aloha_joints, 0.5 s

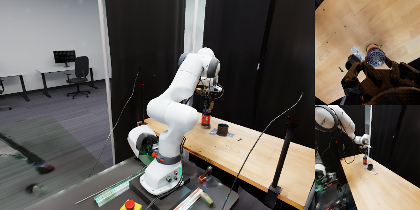R joints 11 40 13 -84 -9 122 57, 659 266 147, -3 -1 -100, 52 85 -2, 66. Camera -542 -565 696, 60 73 -34, 77 -63 0
[0.199, 0.704, 0.233, -1.463, -0.161, 2.121, 0.999, 0.75]

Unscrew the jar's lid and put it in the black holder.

[0.199, 0.714, 0.232, -1.469, -0.166, 2.145, 0.998, 0.29]
